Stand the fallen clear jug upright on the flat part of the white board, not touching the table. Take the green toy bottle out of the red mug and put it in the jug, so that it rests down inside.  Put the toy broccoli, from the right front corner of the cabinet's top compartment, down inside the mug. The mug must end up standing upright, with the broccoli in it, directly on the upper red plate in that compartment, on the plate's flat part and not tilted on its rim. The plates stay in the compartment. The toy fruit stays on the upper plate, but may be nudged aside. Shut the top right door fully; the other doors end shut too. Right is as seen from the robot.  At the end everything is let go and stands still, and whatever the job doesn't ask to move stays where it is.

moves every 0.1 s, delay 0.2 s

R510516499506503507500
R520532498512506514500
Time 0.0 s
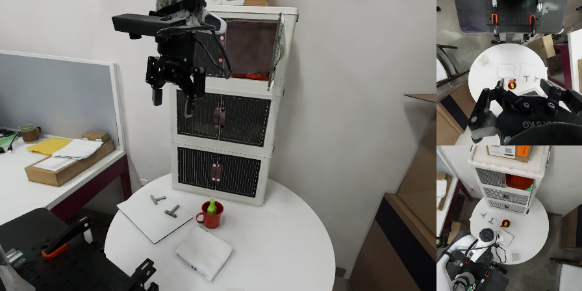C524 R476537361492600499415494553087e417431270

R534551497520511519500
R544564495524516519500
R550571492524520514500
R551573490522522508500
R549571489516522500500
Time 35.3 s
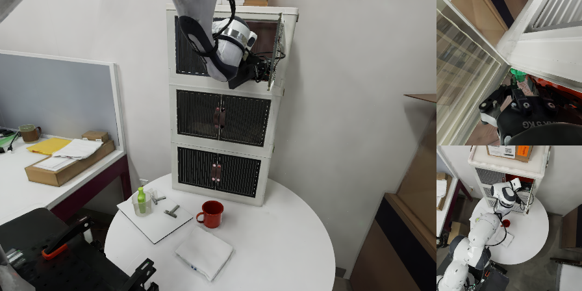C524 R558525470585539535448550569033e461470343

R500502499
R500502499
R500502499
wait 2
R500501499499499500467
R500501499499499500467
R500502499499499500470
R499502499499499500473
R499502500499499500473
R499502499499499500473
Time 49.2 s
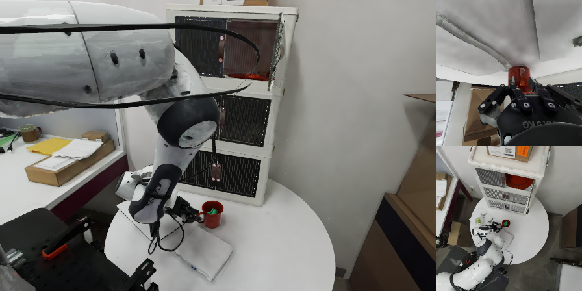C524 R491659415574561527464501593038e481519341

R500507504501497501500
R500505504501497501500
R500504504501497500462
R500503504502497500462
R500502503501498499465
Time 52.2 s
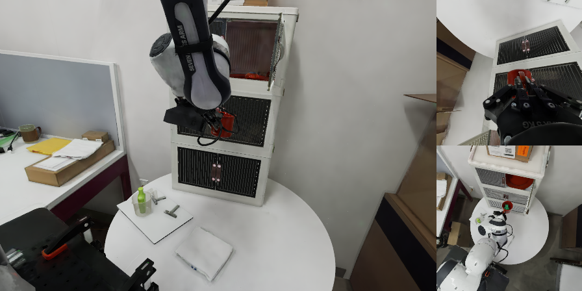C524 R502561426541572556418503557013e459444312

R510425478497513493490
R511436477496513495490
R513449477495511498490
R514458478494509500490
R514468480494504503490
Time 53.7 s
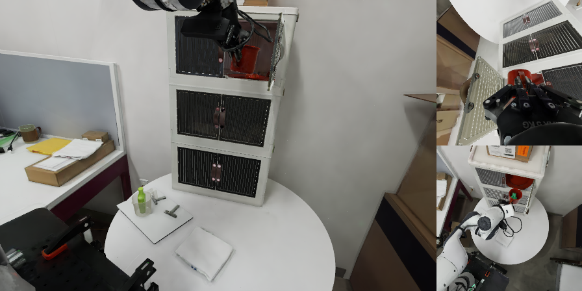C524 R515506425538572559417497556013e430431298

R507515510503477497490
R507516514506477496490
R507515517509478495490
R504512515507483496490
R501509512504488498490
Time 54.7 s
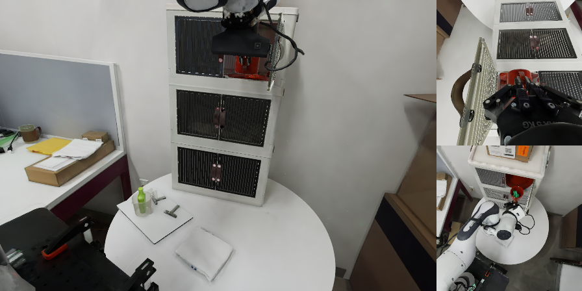C524 R522509429522562575404501526013e436433303

R497504502
R499502501
hold
hold
hold
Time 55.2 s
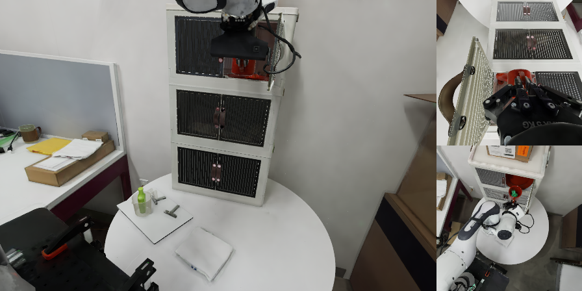C524 R520510430518562577403500523013e436433304

hold
hold
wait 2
R503501515
R506502531
R510504547
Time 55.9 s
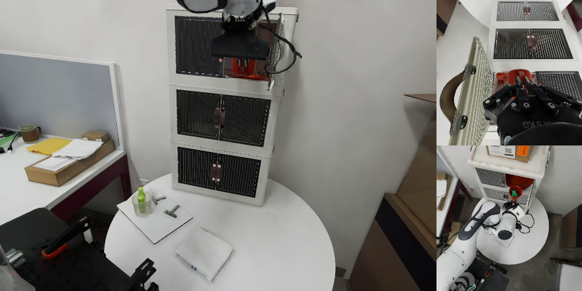C524 R520510430518561577403500523013e437433305

R514506558
R518508563
R520508565
R520508565
R519509564
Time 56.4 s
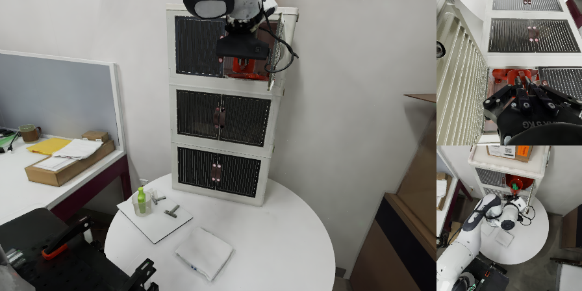C524 R522510443516561577402499521013e442437312

R518514556
R516520548
R515524538500503498490
R513527532499502498490
R510524524499502498490
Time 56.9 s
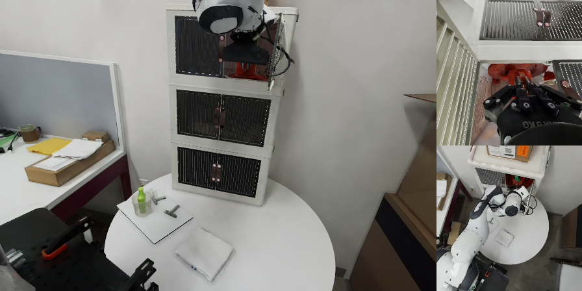C524 R526514462515562577402498521013e451446325

R507520518500502498490e503518520
R504515513500503498490e500513515
R501512510500502497490
R500506507500502497490
R500505505
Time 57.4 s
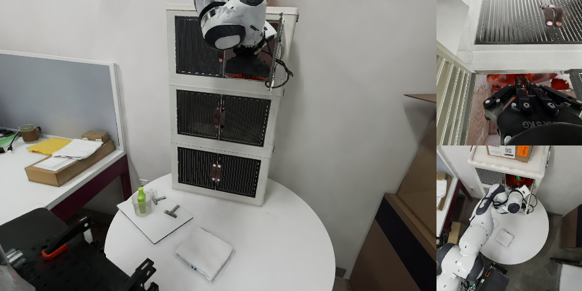C524 R529524469516562577402498522013e456454333

R500504503
R500504503
R500504503
R500504503
R500504503
R499504502
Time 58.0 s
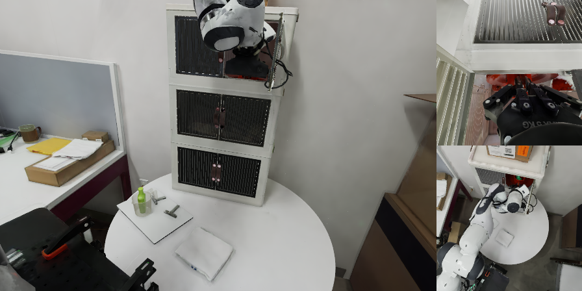C524 R530525470516562577402498522013e456455333

R500504501
R500503500
R500503499
R500503498
R500503498
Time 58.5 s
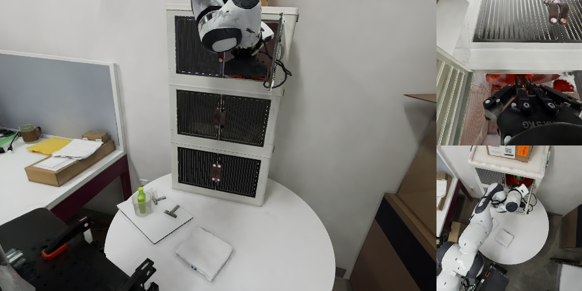C524 R529525471519561577403501523013e455455335

R500503498
R500503498
R500503498
R500503498
R500503498
R500503498500500501521
R500503498500500501521
R500503498500500501521
R499497499500499500512
R495482489
R491471478
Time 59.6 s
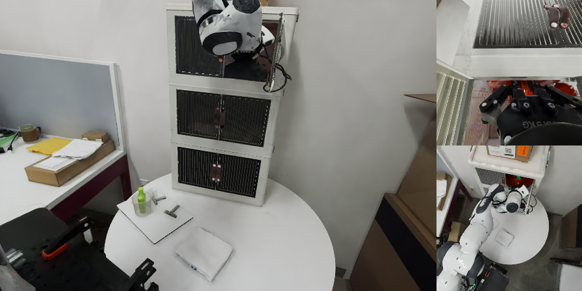C524 R530528470518563576403499524033e455456335

R480469458
R468471440500496499500
R459484423500494499489
R455495411499492498489
R462504401498490497483
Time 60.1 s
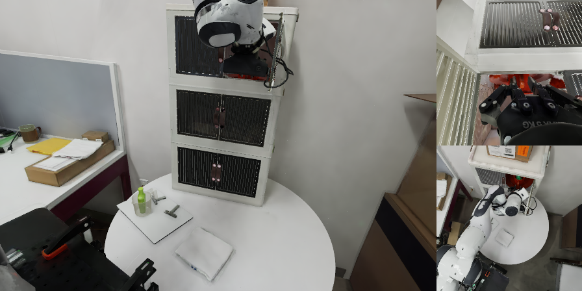C524 R528522462518561577403498523033e453449328

R469508397497489497491
R484508396498487497488
R494506398499486498495
R509505403500485498492
R520504408500484498500
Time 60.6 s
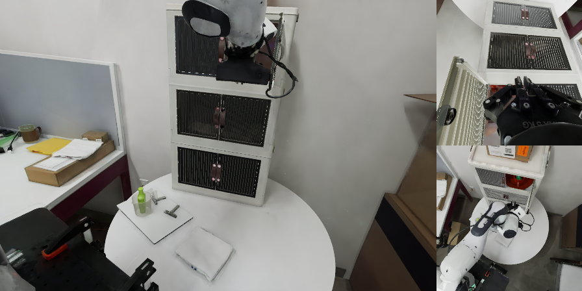C524 R520525431509562578401499512011e444436309

R536503421500481498493
R547503432499478498500
R557500457499476499495
R565499480499475499500
R561497511499475499500
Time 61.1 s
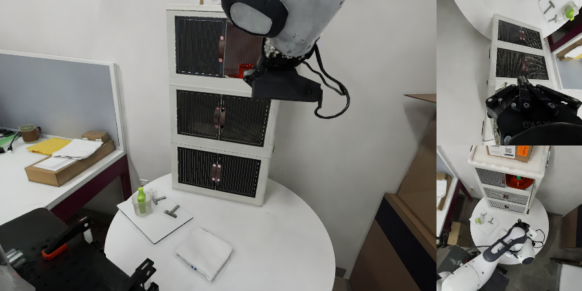C524 R531527398493561579400500491000e444434298

R555498533498476499500
R541497548498478499500
R529494554497480499500
R519496541497487500500
R513497526497492500500
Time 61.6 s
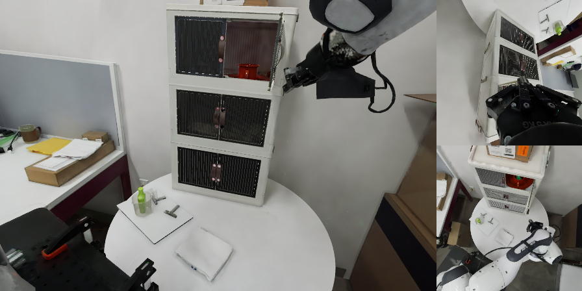C524 R548523400472559575407501464000e464444303

R509499511497496500500
R507499502496498500500
R504499499496499500500
R503499498496499500500
R502499499
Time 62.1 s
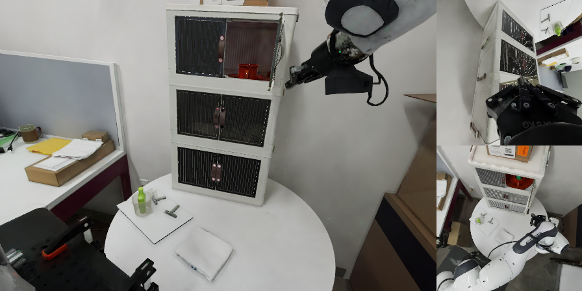C524 R552523409466560573410501456000e472451309

hold
hold
hold
hold
hold
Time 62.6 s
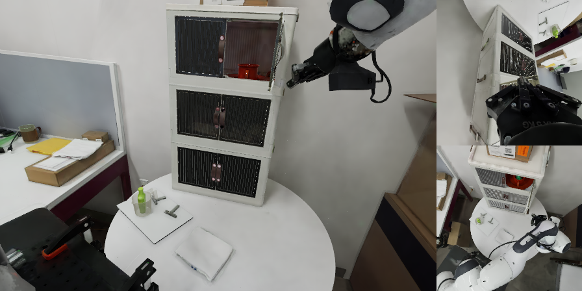C524 R553522408465562570410500456000e473452309

hold
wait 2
R488499503
R477499505
R465499506500501500500
R457499506500503500500
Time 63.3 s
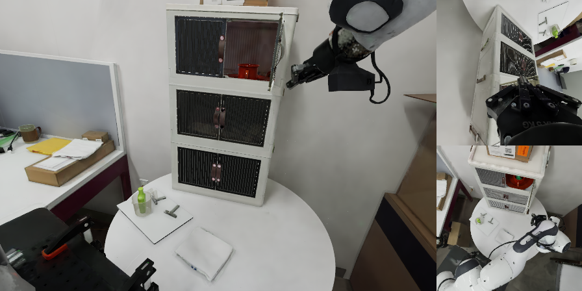C524 R552523409464562570411499455000e472452309

R450498508501507499500
R445497510501511499500
R442497515501514499500
R440497518501515499500
R443497524501516499500
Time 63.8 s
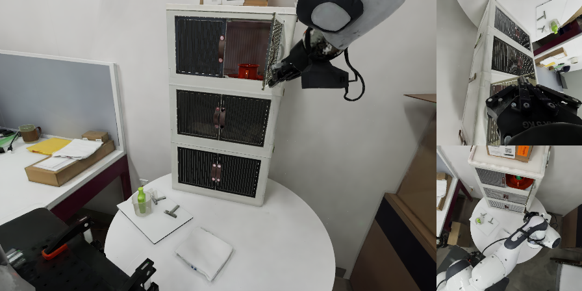C524 R538523415466562571410499457000e465446309

R447498528500516499500
R455499533500516500500
R462499537500516500500
R472499541500516500500
R479500543500516500500
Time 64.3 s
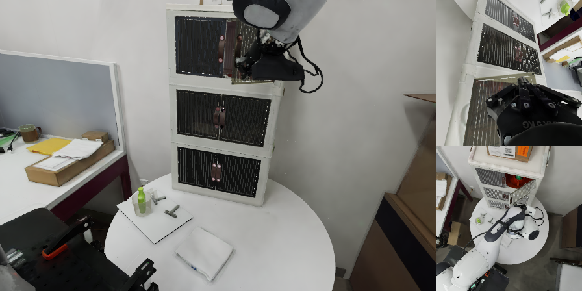C524 R520521430478562575404500472000e452439309

R488500541501516500500
R495501540501515500500
R503502536501513500500
R508503533501512501500
R511504528501510500500
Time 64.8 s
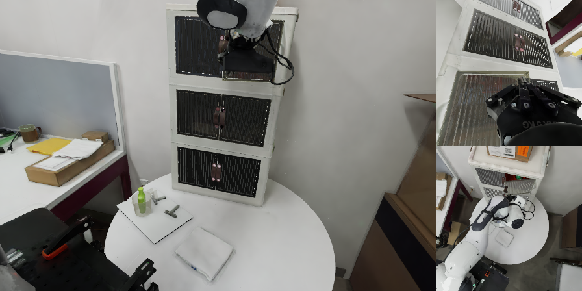C524 R511520447490562578401500487000e448439314

R512504524500509500500
R512504520500507499500
R511504517500505499500
R510504513500504499500
R509504507500503499500
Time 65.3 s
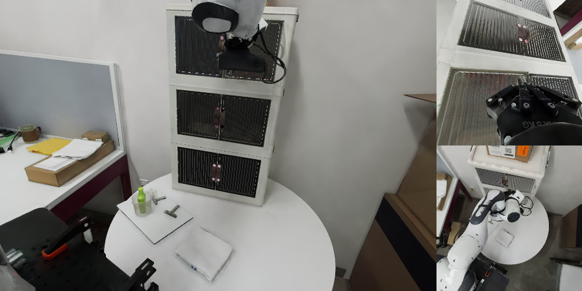C524 R512520457496561579400499496000e449442320

R509505503499503498500
R500500500500500500500
hold
hold
hold
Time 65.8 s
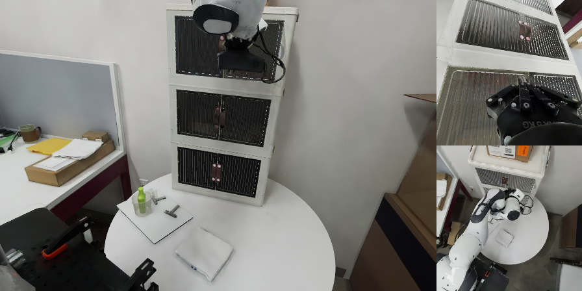C524 R512520459496561579400498496000e450443321

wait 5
R497496486
R494493472
R491490461500500500516
R489489451500500500516
R488490448500500499532
R487491449500500499522
R486494450499500499536
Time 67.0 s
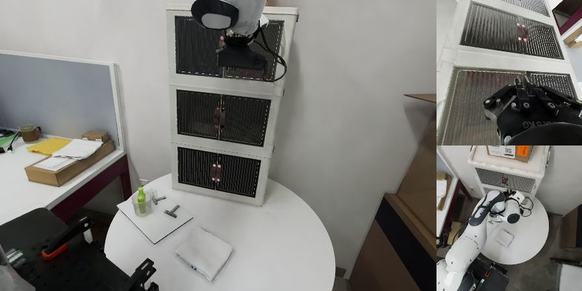C524 R511517453496561579400498497014e448441317

R486495452499500499530
R487495452499500499538
R488495453500500499529
R489495453500500499537
R489495453500500499529
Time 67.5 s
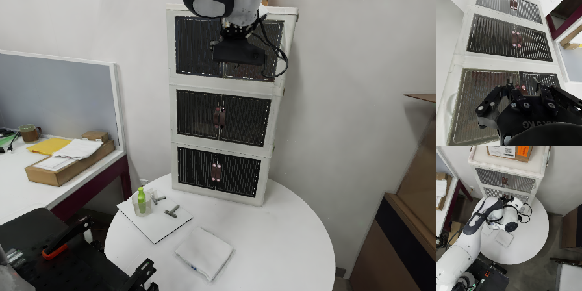C524 R508513441496561579400498497054e441435308

R491497462500500499519
R493500471500500499510
R494502480
R496504485
R497504487
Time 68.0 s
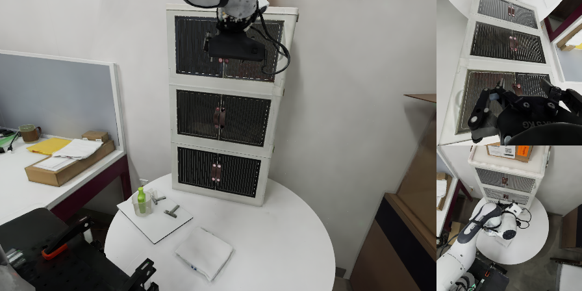C524 R506511432496561579400498497087e435432301

R499503489
R500500492
R500499495
R499498499
hold
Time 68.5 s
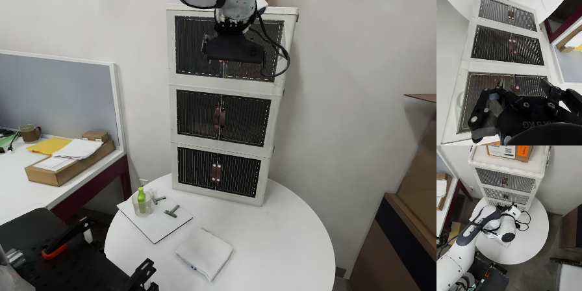C524 R505512428496561579400498497087e433432300

hold
R500501502
R501501502
R501501502
R501501502
R501501502
R501501502
R501501502
R501501502
R501501502
R501501502
hold
R501499502
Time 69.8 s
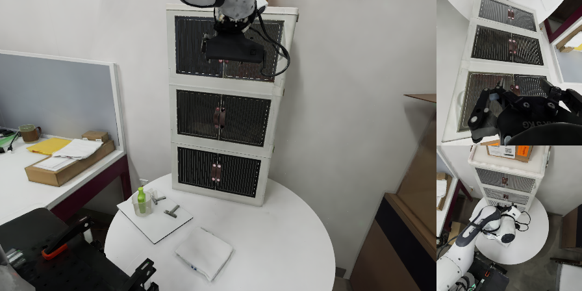C524 R505512428496561579400498497087e432431299

R501499502
R501498502
hold
hold
hold
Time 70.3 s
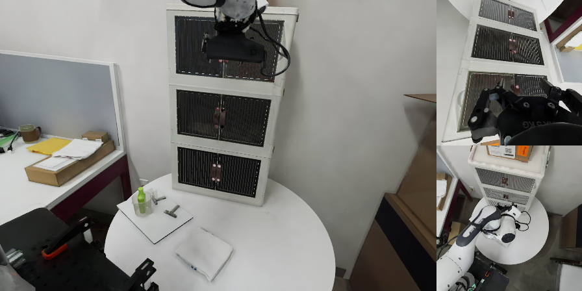C524 R505511428496561579400498497087e433431299

done
